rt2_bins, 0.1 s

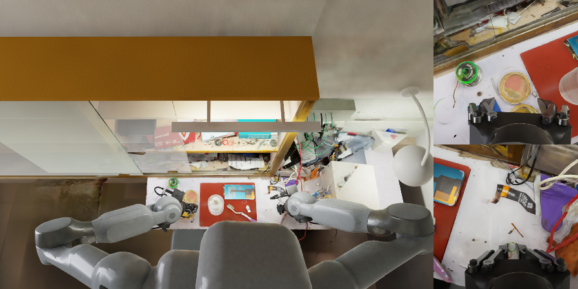R 331 -259 12, 16 7 -99, 34 -94 -1, 16. L 328 157 53, 35 -13 -93, -34 -94 0, 77. Camera 39 10 1448, 37 2 -93, 5 -100 0

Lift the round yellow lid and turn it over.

0 126 135 135 127 127 131 225 135 126 122 128 126 128 34
